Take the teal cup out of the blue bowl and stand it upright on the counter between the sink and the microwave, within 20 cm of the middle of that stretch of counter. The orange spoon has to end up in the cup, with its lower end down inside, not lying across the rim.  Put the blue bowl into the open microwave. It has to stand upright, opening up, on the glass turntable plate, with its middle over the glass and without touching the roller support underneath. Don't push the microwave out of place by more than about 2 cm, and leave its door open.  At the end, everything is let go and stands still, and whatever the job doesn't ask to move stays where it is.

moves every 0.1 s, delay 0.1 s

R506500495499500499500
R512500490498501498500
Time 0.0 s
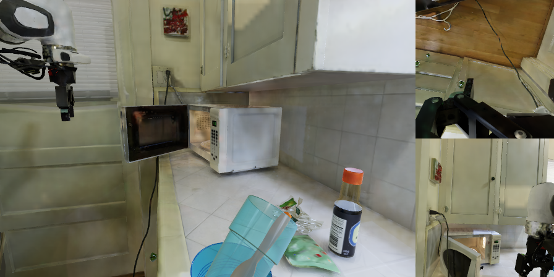C511 R387518420497600505457494590087e327441314

R529500477496502496493
R544500464493504494493
R557499452491505493490
R563499444490505492495
R565498440489505492490
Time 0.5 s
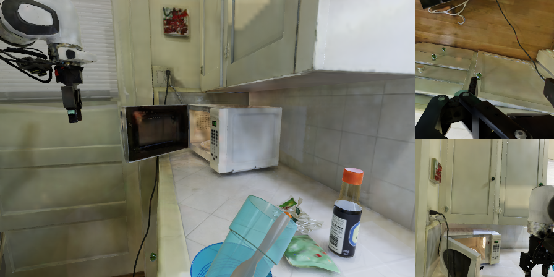C511 R400519411504600499461502592077e326441316

R564498439489505491494
R564498439489504491490
R564499441489504491494
R566499443489504491490
R568501445490504491494
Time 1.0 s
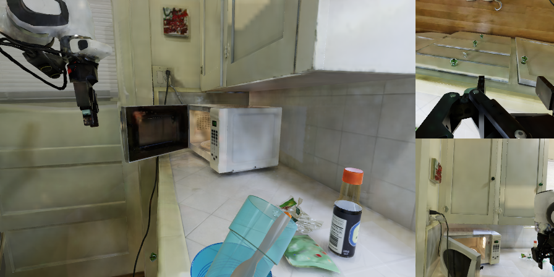C511 R427519386516597483471521593062e325440322

R570501446490504491491
R571502447490504492495
R572501448490504492491
R573500450490504492495
R575498452490504492491
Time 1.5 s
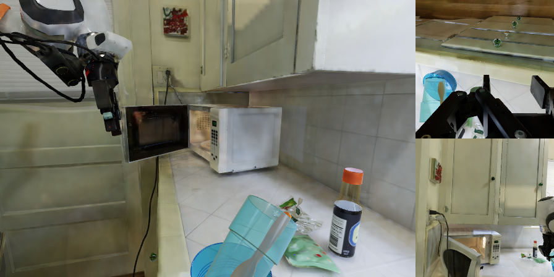C511 R451520366526591469481536591048e331436330

R577498453490504492500
R579498454491505493492
R580499455491506492500
R582500457492506492494
R584502458492506492500
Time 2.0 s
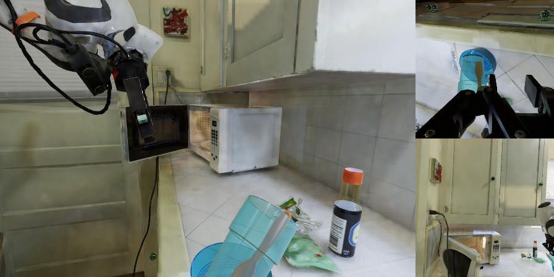C511 R477520347533584457489549586039e346432338

R584502462493506493500
R584503464493505493500
R577502471494505494500
R570502476495504494500
R555501484497503495500
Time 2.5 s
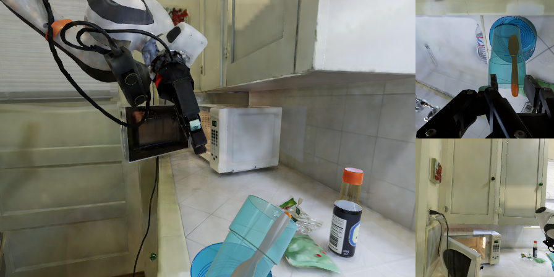C511 R502521334536577448497557582037e367431342

R542499489498502496500
R528497494499502497500
R518495496500501497500
R512494497
R508494497
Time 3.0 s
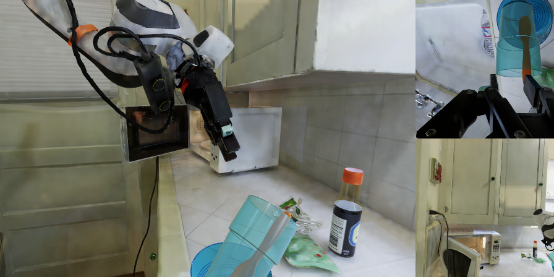C511 R511522332537576446499558581037e377432342

R507495497
R507496497
R506497497
R505498498
R503500499
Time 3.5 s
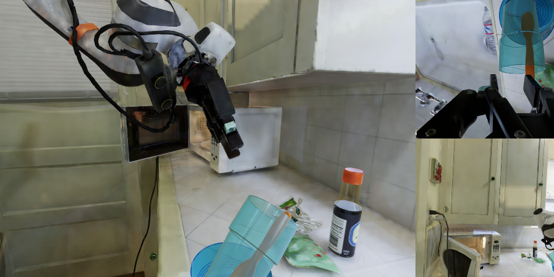C511 R512521331538575446500558581037e377433342

hold
hold
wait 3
R504502498
R509506496
R522514491
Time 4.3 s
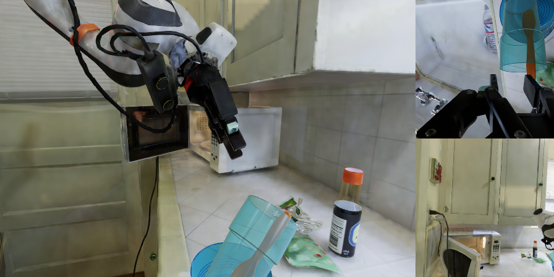C511 R513521331538575446500558581037e380433342

R533522487501500499500
R537529483
R536534480
R528533480
R520531481
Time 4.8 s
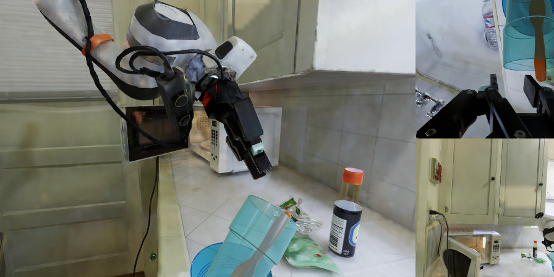C511 R523531324539575447501558582037e389436341

R514527483
R510525484
R507519487
R505514490
R503507495
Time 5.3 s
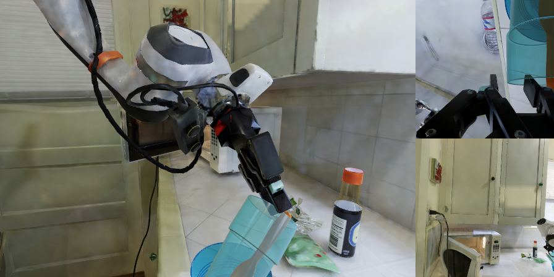C511 R527540318538575447501558582037e396439340

R502502498
R501499500500500499462
R501498500500500499462
R501499500500500499465
R500499500500500499476
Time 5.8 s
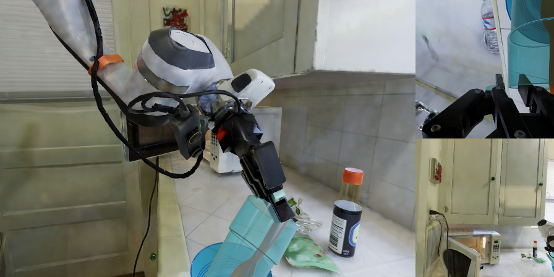C511 R528541317539575447501558582014e397440340

R500499500500500500485
R499500500500500500493
R499500500500500500493
R499500500500500500493
hold
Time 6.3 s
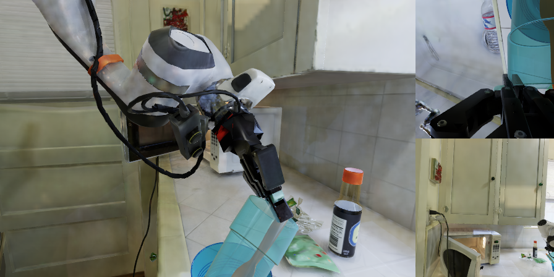C511 R528541317539575447501558582007e397440340

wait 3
R499493501
R499486501501500499493
R497468503503500496493
R495451505505500494493
R490444508507500493493
R484444510507500493493
R480459509506499496493
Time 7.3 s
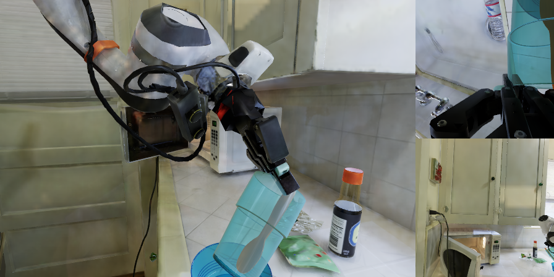C511 R530527319546573450507553584007e391437340

R479473508505499498493
R482488506504498500493
R486497505502498502493
R488501503502498503493
R490502503501499503493
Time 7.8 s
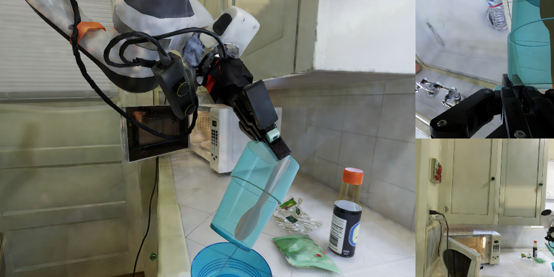C511 R527520320549573452509551586007e384434340

R491500503501498503493
R492500502501498503493
R493499502
R494498501
R496499501
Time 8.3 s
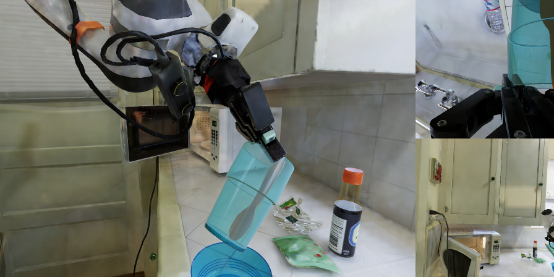C511 R525520321548574453507550586007e383434340

R498500500
hold
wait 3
R501499503501503498493
R500499506501505496493
R498497513503511490493
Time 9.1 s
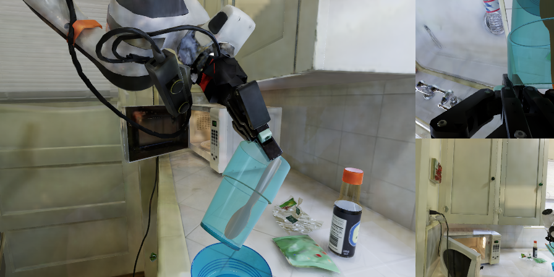C511 R524520321548575453507549587007e382434340

R496495519504516485493
R493493525504522481493
R490492529503525479493
R489491533503527477493
R490491535503528475493
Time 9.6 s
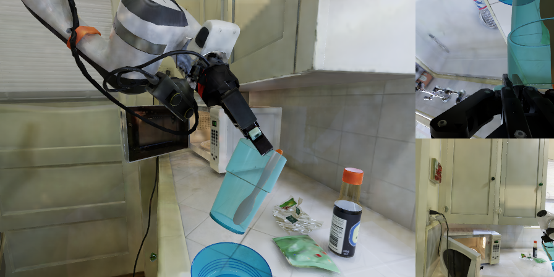C511 R523520330550569449532540586007e382434342

R492494536504529474493
R494497537504529474493
R499507544504528474493
R505515550504528474493
R512526552503525475493
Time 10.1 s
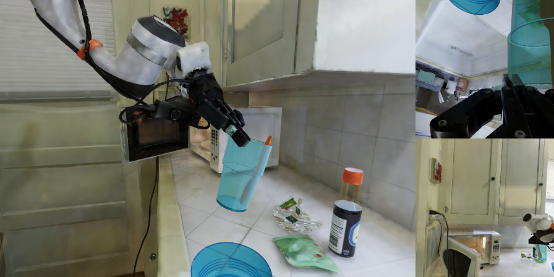C511 R516521347548559435570518569007e384435347

R517533551502523477493
R519537535500517483493
R519538521499511488493
R518531508498507491493
R516522502497505493493
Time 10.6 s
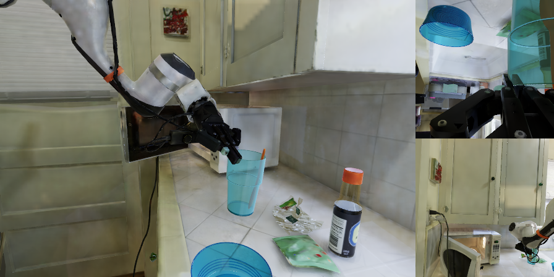C511 R517536360544555429583505555007e396441354

R514513501497503493493
R513507501497503494493
R512502501497502494493
R511501502497502495493
R510501502497502495493
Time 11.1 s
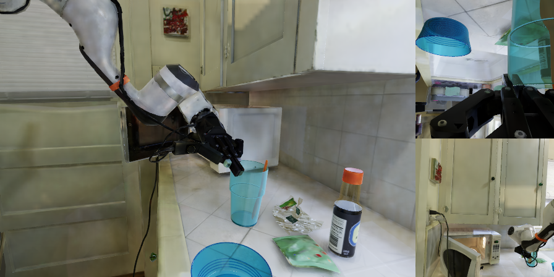C511 R518540360543555428584504554007e400443355

R510501502497502495493
R510501502497502495493
R510501502497502495493
R509501502498501496493
R507501501499501497493
R504500500
hold
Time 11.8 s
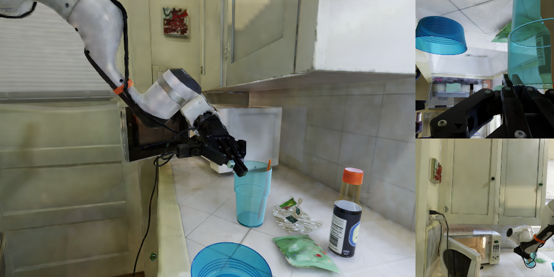C511 R520540361544551426585501552007e402445356

hold
hold
hold
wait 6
R499499500500499500529
R499499500500499500529
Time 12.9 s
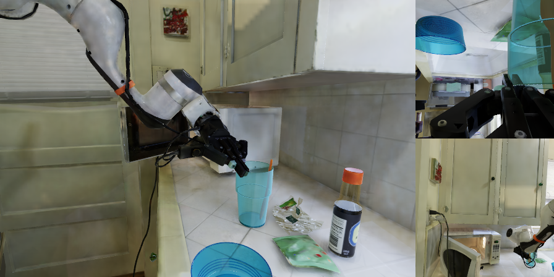C511 R521540360544551426585501552007e402445357

R499499500500499500528
R499499500500499500519
R498499500500499500509
hold
hold
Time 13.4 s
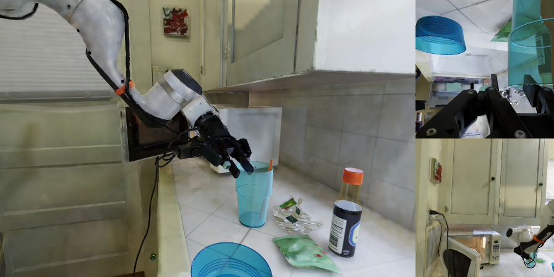C511 R520540360544551426585501552036e402445357

hold
hold
hold
hold
hold
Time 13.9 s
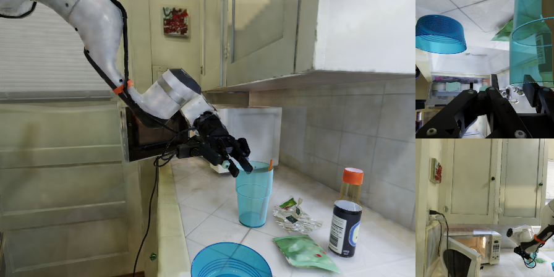C511 R520540360545551426585501553035e401445356

R499495504
R497489507
R487473509499498502500
R477459511498496503500
R468471485496489508500
R462487458494484511500
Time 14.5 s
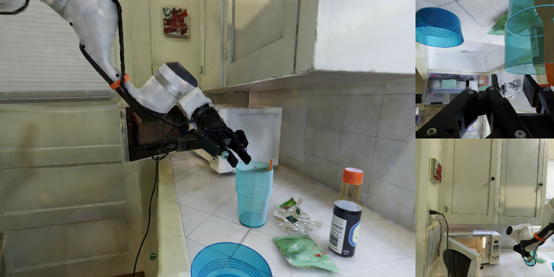C511 R518532363549550428582502557035e396441354

R464514438494481513500
R470532428493479513500
R476539437494482512500
R481539451495485510500
R488527470496489507500
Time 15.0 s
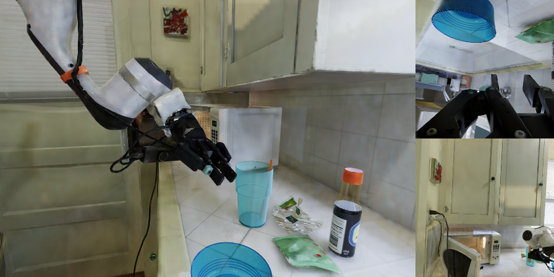C511 R509540343557552436567515573035e384435347

R495517482497492505500
R500506491498496502500
R503499495
R504496497
R504496497
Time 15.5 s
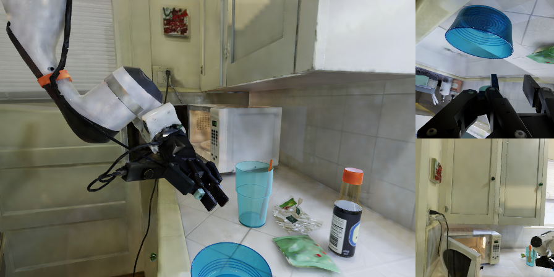C511 R506547337559553440560521577035e384435345

R504496497
R504496497
R504496497
R504497498
R503498499
R503499500
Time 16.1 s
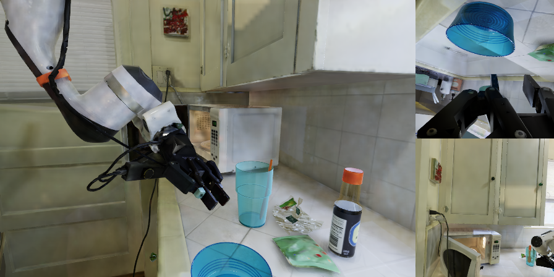C511 R506546336559553439560521577035e384434345

R503500501
R503500501
R503500501
R502501501
R501501501
R501502500
R501502500
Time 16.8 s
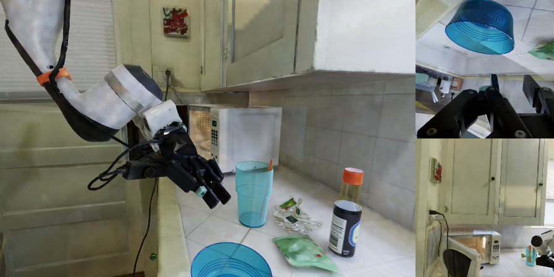C511 R507545336560553440560521577035e384435345

R501502500
R501502501
R505505497
R509508494
R520516486
R529523479
R533531477
R533537478
R527539485
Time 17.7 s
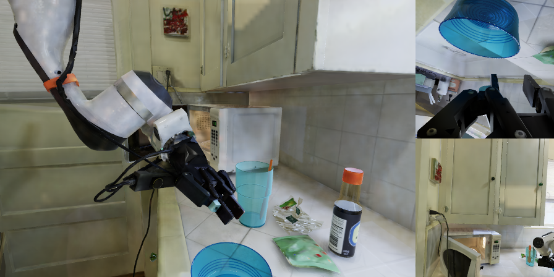C511 R514552329559553439559523578035e392438344

R521539491
R515531496502501498500
R511523499502501497500
R508513500502501497500
R505505500502501497500
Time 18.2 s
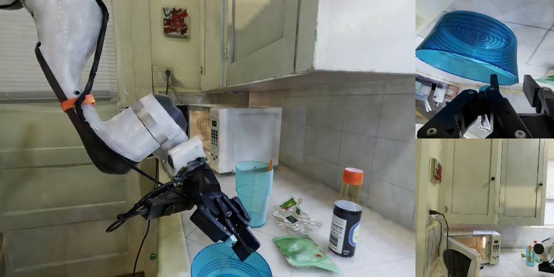C511 R519563326559554439559524578035e402443345

R503501500502501497464
R502499500502501497464
R501499500502501497467
R501500500502501497477
R500500500501500498487
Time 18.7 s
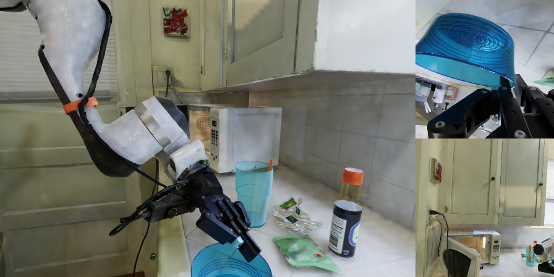C511 R520564326559554440559522578009e404444345

R500500501501500499494
R499500501500500499494
R499500501500500500494
hold
R499501502
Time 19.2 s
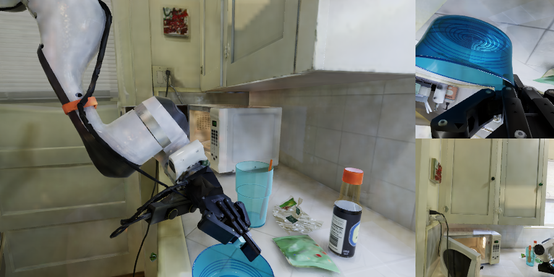C511 R520563326560553440560521578005e404444345

R499501502
R499501501
R499494501
R498488500
R497471501
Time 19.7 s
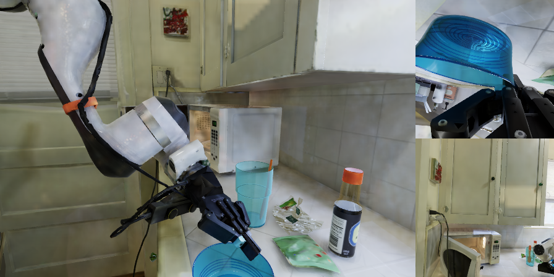C511 R520563327560553440559521578005e403444345

R496454503
R494444505
R491442506
R487454504
R485467503
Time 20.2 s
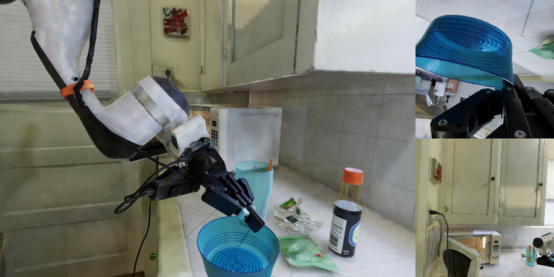C511 R522548329561552441560519578005e397440344

R485481500499500503494
R487490499499500503494
R489495498499500503494
R491496498499500503494
R492495498499500503494
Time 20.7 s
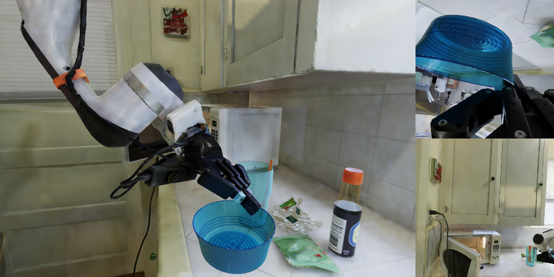C511 R520545329561552441560518578005e392438344

R492495498499500503494
R493495499
R494495499
R496497499
R498499499
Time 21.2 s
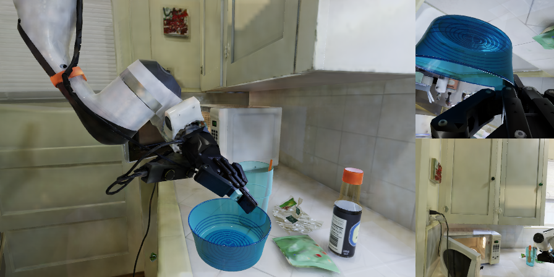C511 R518543329560553440559520578005e391437344

hold
hold
hold
hold
hold
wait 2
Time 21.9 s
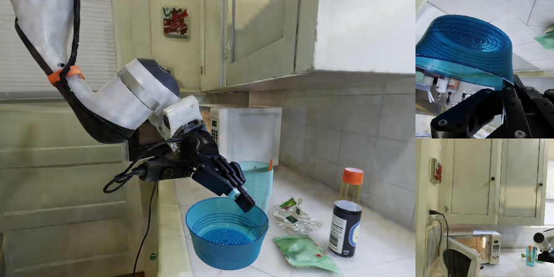C511 R518543329560554440559521578005e390437344

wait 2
R499500507500499500494
R497499514500497500495
R489497533499491500495
R481495549499486500495
R473492565499480499495
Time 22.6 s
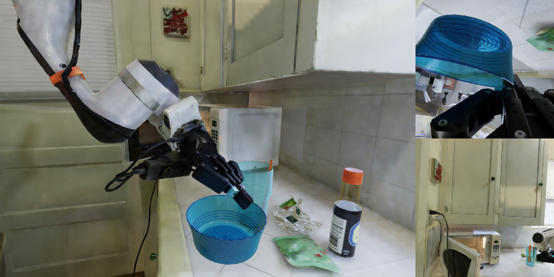C511 R517544334562554443556521580005e389436344

R467488574499477499494
R463485577500476498495
R462485578500476498494
R462486578500476498495
R463488577501476498495
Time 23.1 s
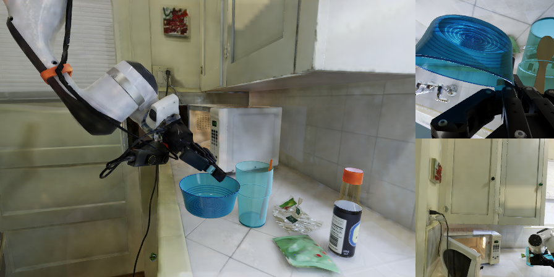C511 R508542363574554461532522592005e380434346

R464489577501476498495
R464490577501476498494
R465491577501476497495
R465491578501476498495
R466492579502476498495
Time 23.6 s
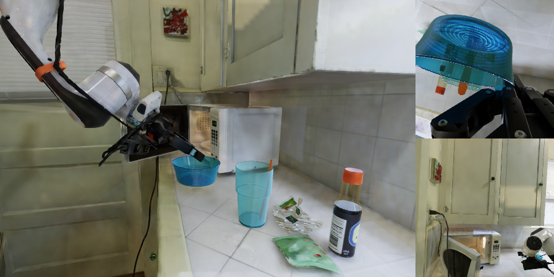C511 R496540393583554485503523597005e372432348

R466493579502476498495
R467493580502476498494
R469493581503476499495
R471493583503476499495
R473496585503476500495
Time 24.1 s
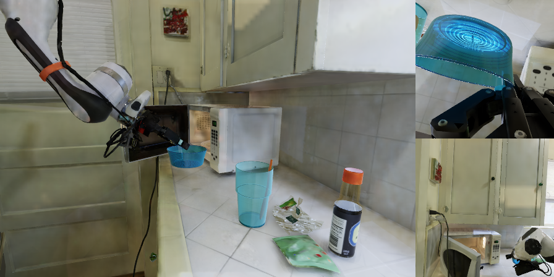C511 R483538422584554510473524593005e370432350

R474500587503475500495
R474503589503475501495
R476505587503476501495
R477506585503477502495
R480506576503480502494
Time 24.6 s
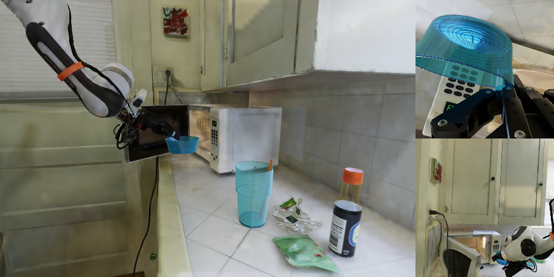C511 R470536454577552537445525579005e375434355

R483506567502482502495
R488506550502487502495
R492505538502490502495
R496504524502493502495
R498503516502495502495
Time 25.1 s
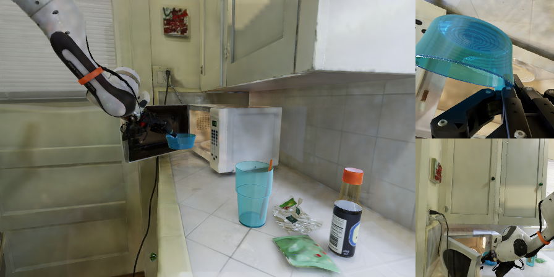C511 R466537470570553548434524571005e381436360

R499502511502497502495
R499502509502497501495
R498502508501498501495
R498502507501498501495
R499502506
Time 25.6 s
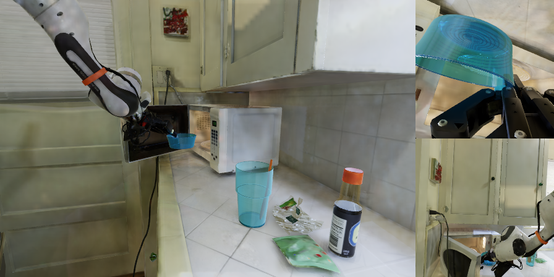C511 R466537472569553549432524569005e382437361

R500501504
R501501502
hold
hold
hold
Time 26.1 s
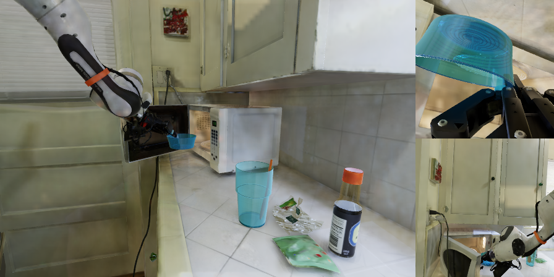C511 R465538473568553551431523569005e383438362

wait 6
R504500504
R508500510
R518502526500499500495
R528505540
R536509553
